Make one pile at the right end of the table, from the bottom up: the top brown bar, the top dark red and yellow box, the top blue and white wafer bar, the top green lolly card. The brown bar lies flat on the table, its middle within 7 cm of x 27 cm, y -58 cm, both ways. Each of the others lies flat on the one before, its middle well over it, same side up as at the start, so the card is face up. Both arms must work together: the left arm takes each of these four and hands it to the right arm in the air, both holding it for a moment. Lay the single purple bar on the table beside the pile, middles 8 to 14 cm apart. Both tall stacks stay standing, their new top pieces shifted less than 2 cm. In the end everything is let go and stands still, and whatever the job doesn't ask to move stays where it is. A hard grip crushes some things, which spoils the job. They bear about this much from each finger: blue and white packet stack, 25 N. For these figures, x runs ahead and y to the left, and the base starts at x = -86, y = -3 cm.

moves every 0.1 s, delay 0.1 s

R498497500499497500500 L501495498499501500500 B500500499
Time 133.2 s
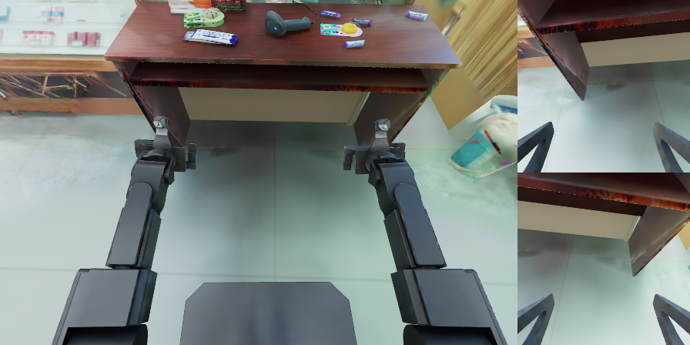C560 R576632346509554583599487498100e583606229 L441628346492552585599514501099e435606228

R498492501498495499500 L501487498498502500500
R497483502498490498494 L502473495498505500500
R494476504498485497495 L502463493497507500500
R490467505497479496490 L500450490496509501500
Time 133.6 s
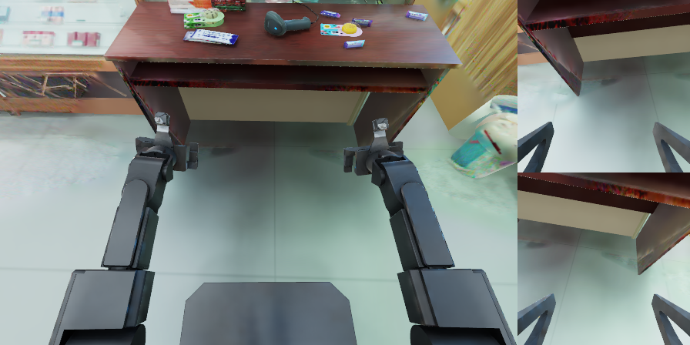C560 R574631345500559581599487510095e587604230 L444625344497558581599512495099e433605228

R486460508496475496493 L503441489495510500500
R486452510496472495488 L502429489495512500500
R485452509496471495493 L501420491496513501500
R485453509496470494488 L500416491496512502500
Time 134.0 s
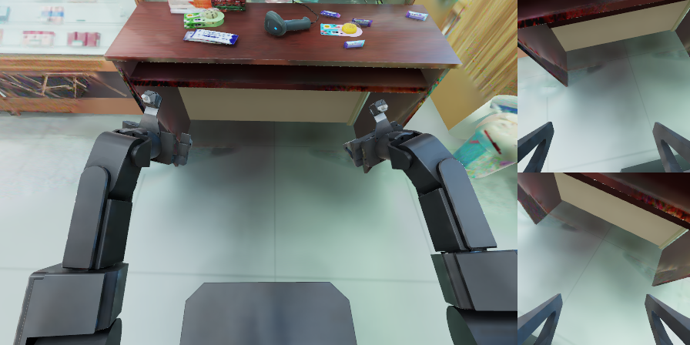C560 R566619345472567568588489547081e600597238 L447608336512571570597507476099e424601231

R485457508494470494492 L503420489495512501500
R487461508493471494487 L504426490496512500500e444454539
R489464508492472495492 L502432491497511500500e414422536
R490468507492473495489 L496449488496511507500
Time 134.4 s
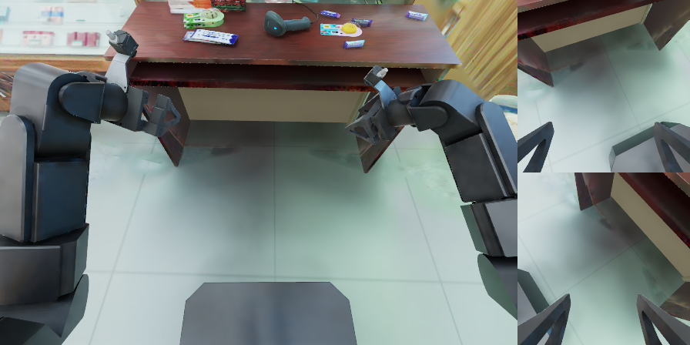C560 R556600344447575539552493585061e611583258 L450577330529578556590497457099e407587246

R491471508493475494494 L499458490497509506500
R493477508494481495492 L511472493497507500500e474455517
R495482507495485495500e512450536 L504481495498505503500e479462511
R499490504495489496500e514455525 L497488497
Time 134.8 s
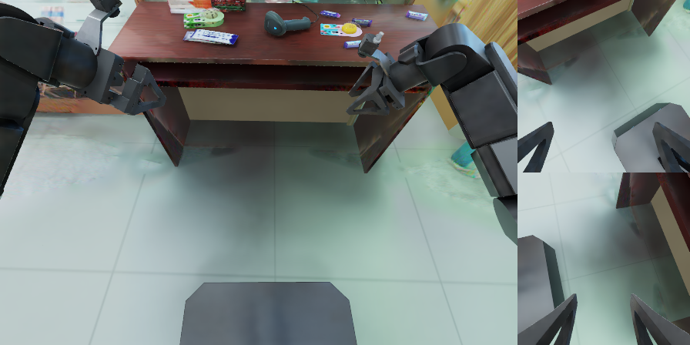C560 R550590345440578517525498597052e613570273 L451566327531582549586498449099e389566253

R508494504497492494500 L500494500
R505497504498498498500 L502498500e493487500
R503502502e503491503 L502498500e493488500
R502500501e503493501 L498497499
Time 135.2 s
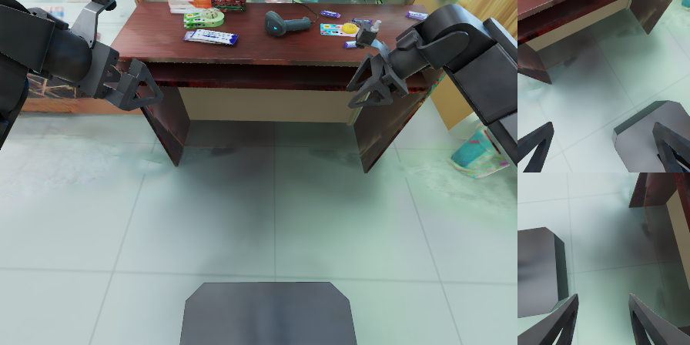C560 R550588346442581508515501599050e616559280 L451565327531582548585498448099e386561253

R505499502 L500496500
R505496503 L501497500
R504496503 L500497501
R503498502
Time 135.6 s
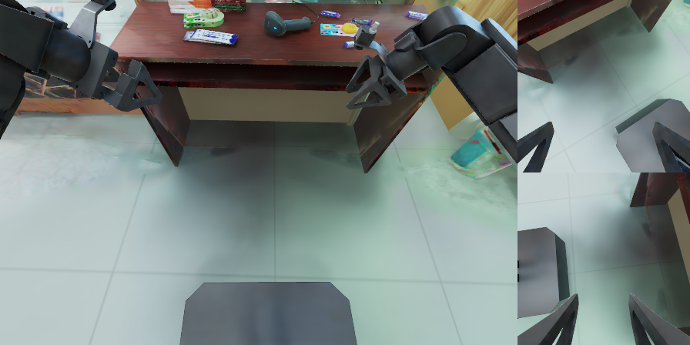C560 R550587346442581508515501599050e616558280 L451564327530582548585499447099e385559253

R502500501
hold
hold
hold
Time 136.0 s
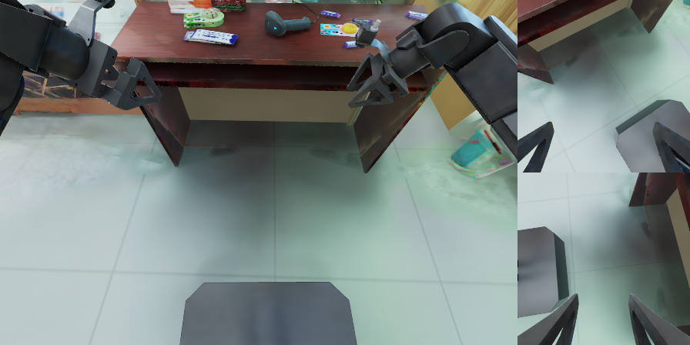C560 R551587346442581509516501599050e616558281 L450564327530582548585500448099e385559255

B505501499
B510503498
B514504497
B518505496
B520505496
B520505495
B520505495
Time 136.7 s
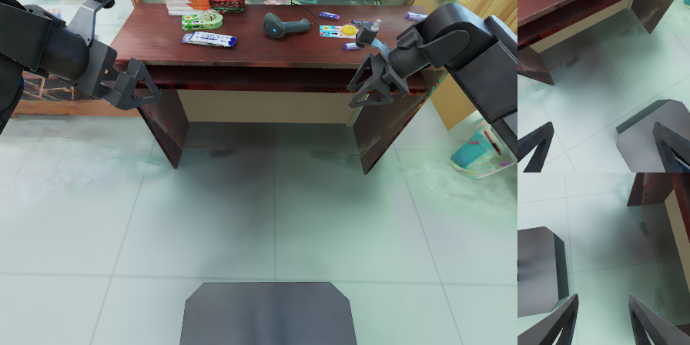C560 R549595350443581509517501599050e614565283 L449571332531582548585500447099e383566259

B520505496
B520505496
B520506496
B520506496
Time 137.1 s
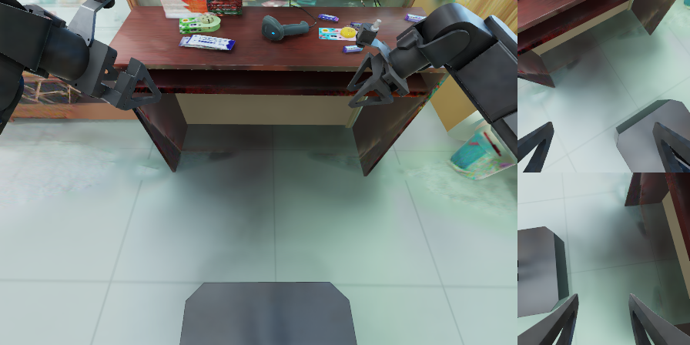C559 R547587350443581509516501599050e613557284 L447563332530582548585500447099e381558259

B520506496
B520506496
B521505496
B521505495
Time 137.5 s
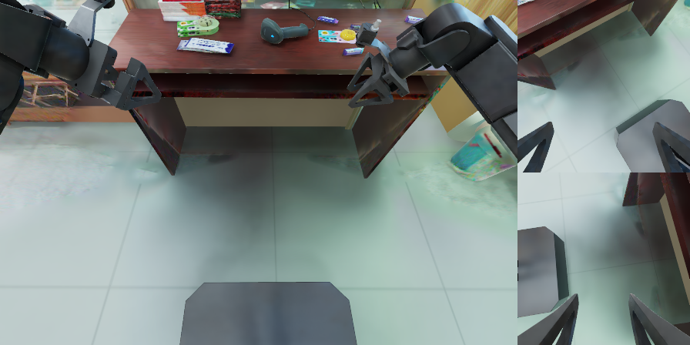C559 R549588353443581509517501599050e614558286 L449565335531582548585500447099e383559262

B521505495
B520505496
B520506496
B520506496
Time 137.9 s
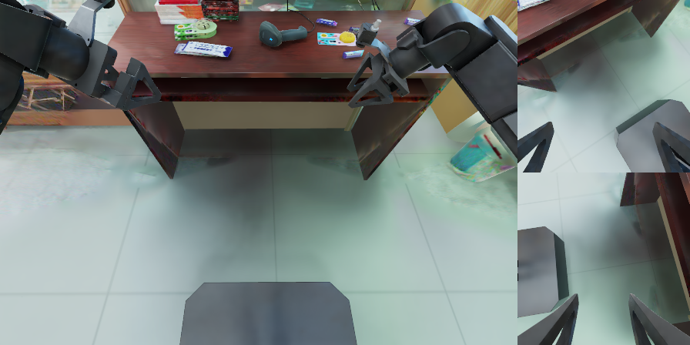C559 R546589352443581509516501599050e612559286 L446565333530582548585500447099e381560260

B520506496
B520506496
B520505495
B520505495
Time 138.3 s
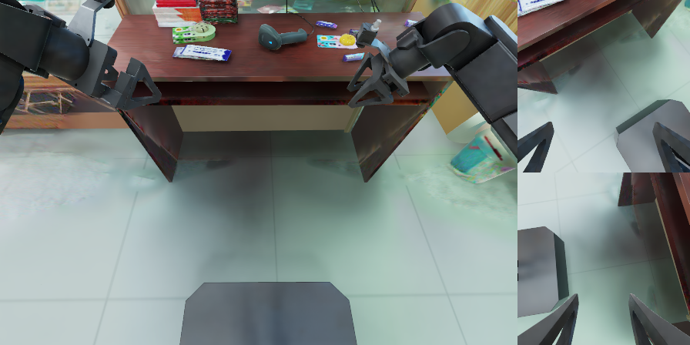C560 R550590350443581509516501599050e615560283 L449567331530582548585500447099e383561258

B520505496
B520505496
B520506496
B520506496
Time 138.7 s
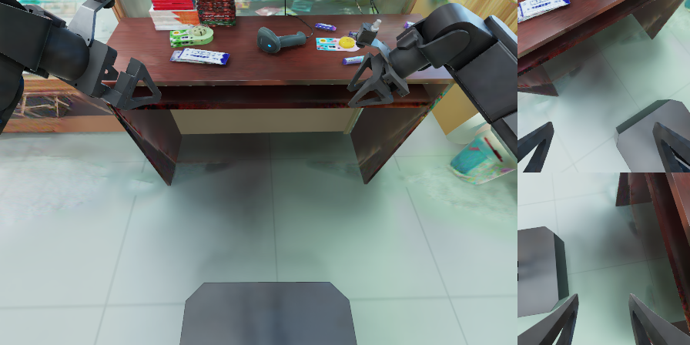C559 R546589349443581509516501599050e611560283 L446566330530582548585500447099e380561257

B520506496
B520506496
B520505496
B520505496
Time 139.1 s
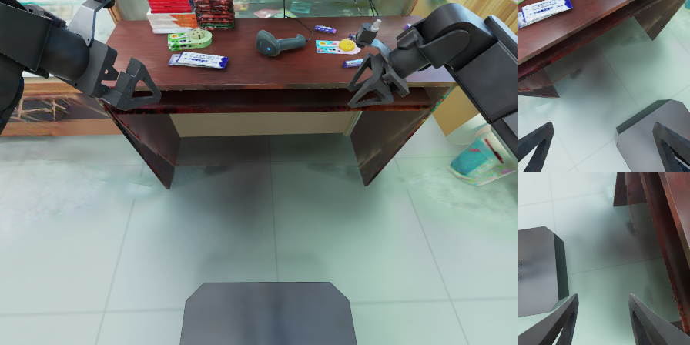C560 R549588349443581509516501599050e615558283 L449565330530582548585500447099e383560257

B520505495
B520505495
B520506496
B521506496
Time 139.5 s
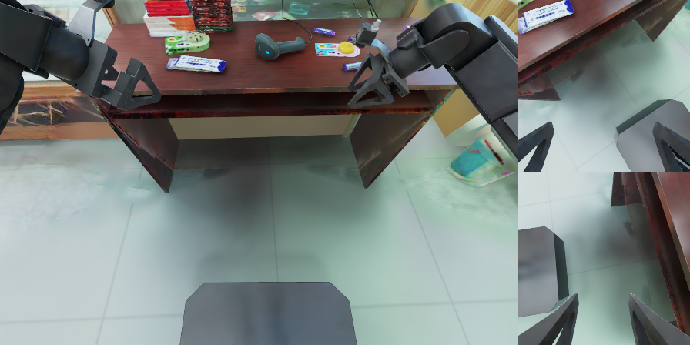C560 R549587350443581509517501599050e614558283 L449564331530582548585500447099e382559259

B521506496
B521506496
B520505495
B520505496
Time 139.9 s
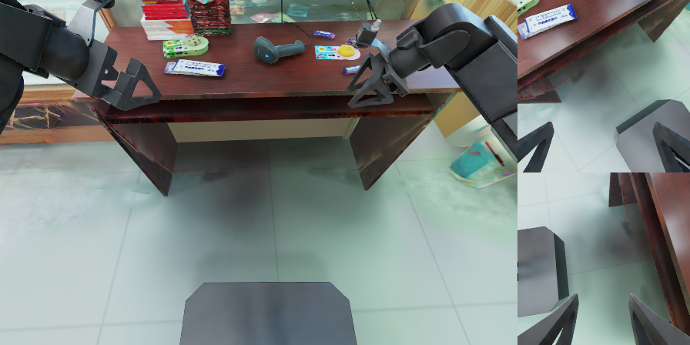C560 R551589352443581509516501599050e616560286 L450566332530582548585500448099e385561259

B520505496
B520506496
B520506495
B520506495
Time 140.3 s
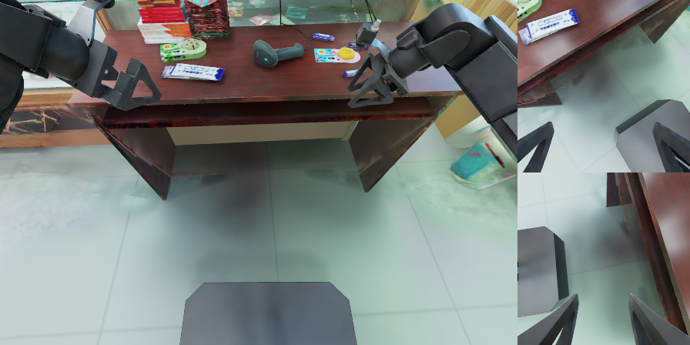C560 R549589349443581510518501598050e614559281 L449566331531582548584500446099e382560259

B520506496
B520505496
B520505496
B520505496
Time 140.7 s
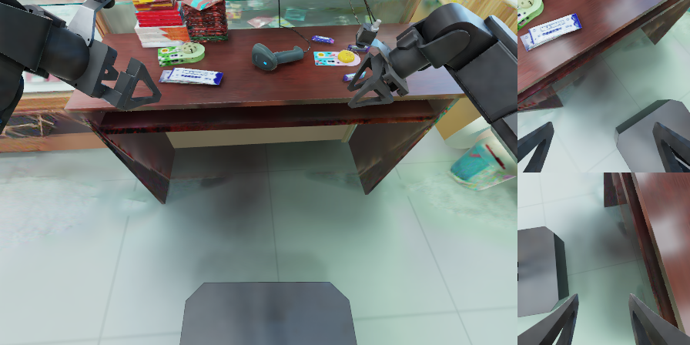C560 R549590349443581509517501599050e614560282 L448566331531582548585500447099e382561258

B520506496
B520506496
B520506496
B520506496
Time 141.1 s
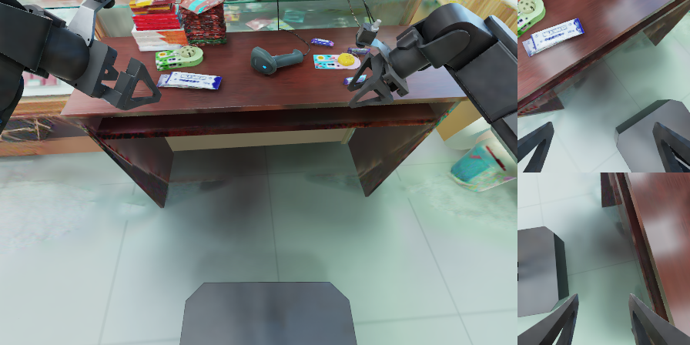C559 R550592346443581509517501599050e615563279 L450569328530582548585500447099e384564255

B520505495
B520505495
B520505495
B520506496
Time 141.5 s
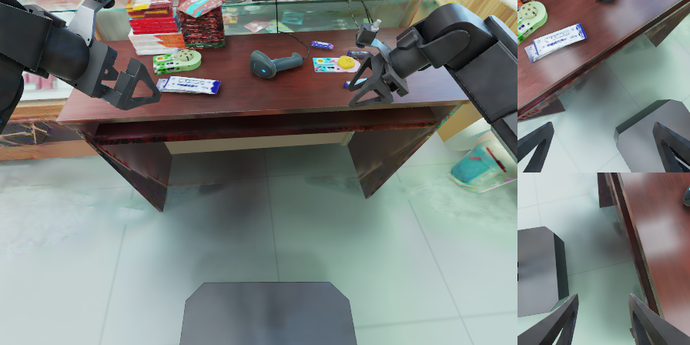C559 R551590350443581510517501599050e616560283 L450566332531582548584500446099e384561260

B520506496
B520506496
B520506496
B520505496
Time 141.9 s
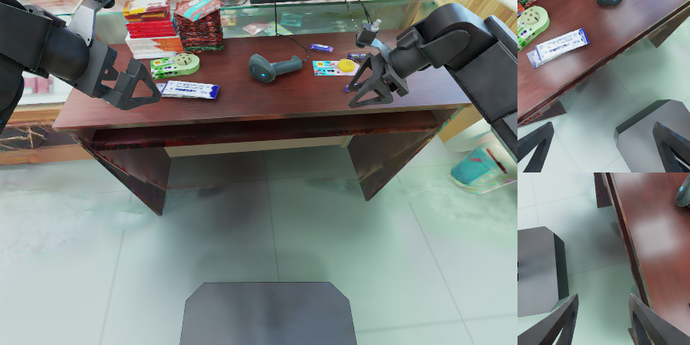C559 R550591349443581509516501599050e615561283 L449568330530582548585500447099e384562257

B520505496
B520505496
B520506495
B520506495
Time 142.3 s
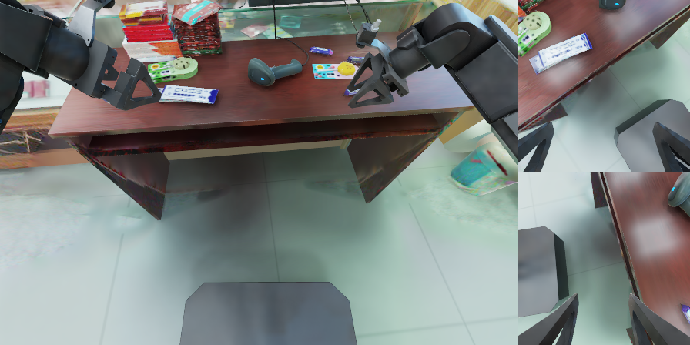C559 R554587352443581510518501598050e618558284 L453564335531582548584500446099e386559264

B520506495
B520506496
B520506496
B520505496
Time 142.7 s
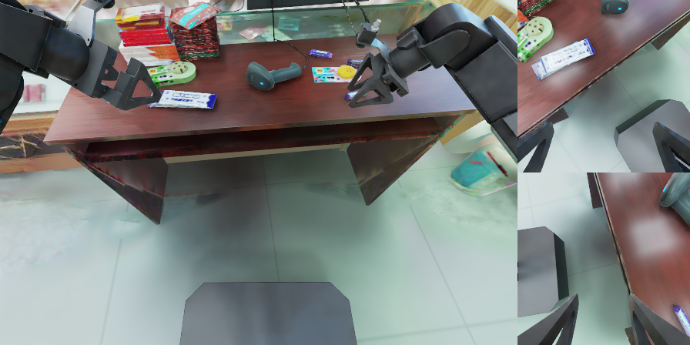C559 R550590347443581509516501599050e615560280 L450566328530582548585500447099e384561255

B520505496
B520505496
B520506496
B520506496
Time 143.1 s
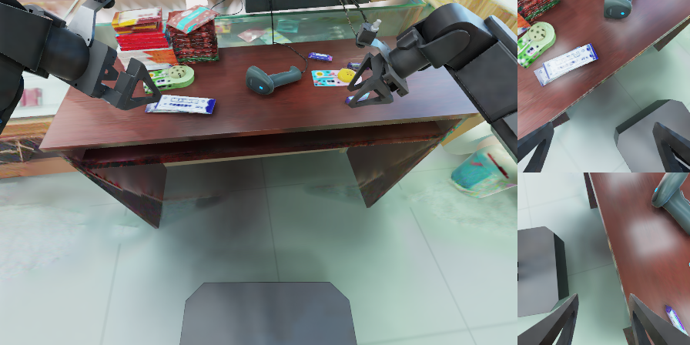C560 R544585349443581510517501598050e609555282 L444561332531582548584500446099e377556259

B520506495
B521506496
B521506496
B520505496
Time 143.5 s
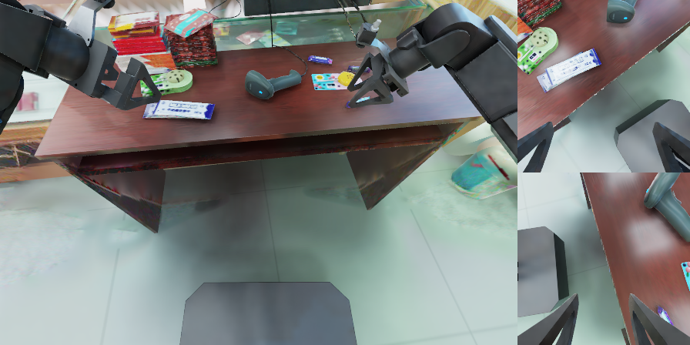C559 R549588352443581509516501599050e614558285 L449564333530582548585500447099e383559259

B520505496
B520505495
B520506495
B520506496
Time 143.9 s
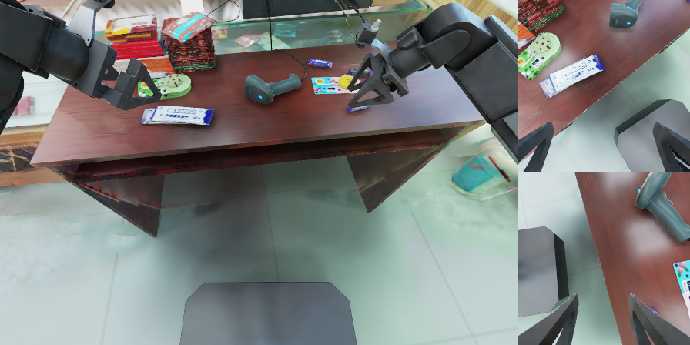C559 R549589351443581510517501598050e614559284 L449565333531582548584500446099e382560261

B520506496
B520506496
B520506496
B520506496
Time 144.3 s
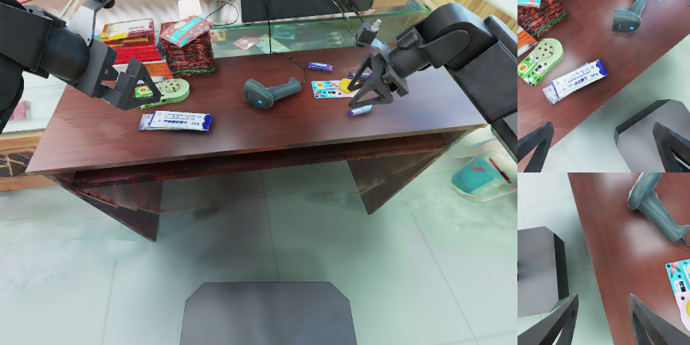C560 R549588351443581509516501599050e615559284 L449565332530582548585500447099e383560259

B520506495
B520505495
B520505496
B520505496
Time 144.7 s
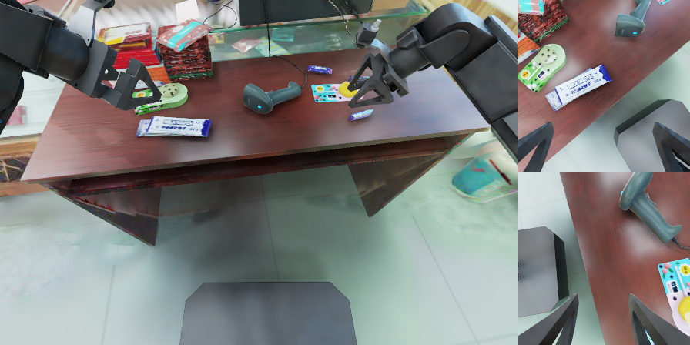C560 R549589352443581509516501599050e614559286 L449565333530582548585500447099e383560260

B520506496
B520506496
B520506495
B520506495
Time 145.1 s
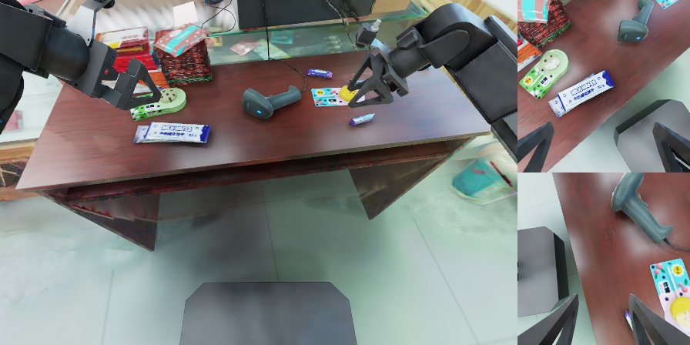C559 R548589351443581509516501599050e614559284 L448565332530582548585500447099e382560259

B520506495
B520506496
B520505496
B520505496
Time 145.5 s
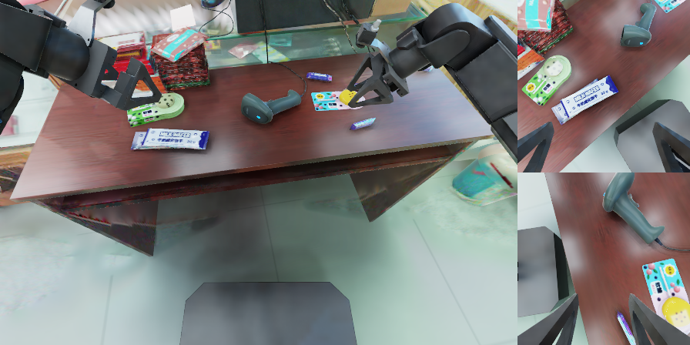C560 R550585346443581509516501599050e616556280 L450562326530582548585500448099e385557253

B520505496
B520506496
B520506496
B520506496
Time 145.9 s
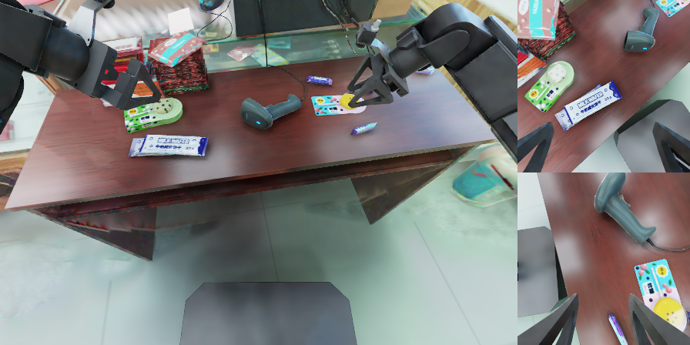C560 R549586349443581509517501599050e614556282 L448563330530582548585500447099e382557258

B520506496
B520506495
B520506495
B520505496
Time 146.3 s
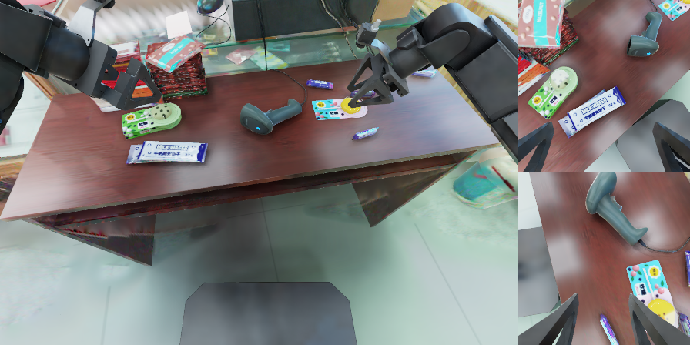C560 R553590353443581510517501599050e617560286 L452566335531582548584500446099e386561262

B520505496
B520505496
B520506496
B520506496
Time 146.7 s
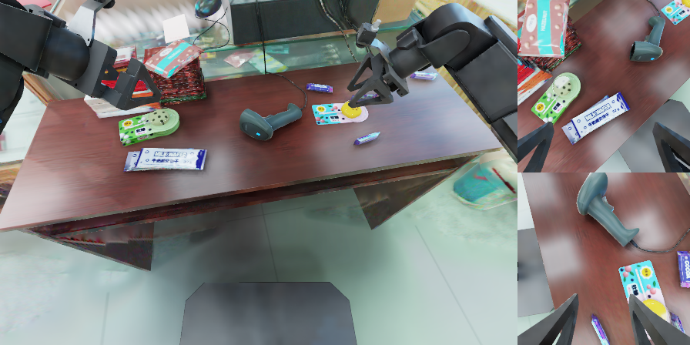C560 R553589350442581508515501599050e618560284 L452566330530582548585500448099e387561257

B520506495
B520506496
B520506496
B520505496
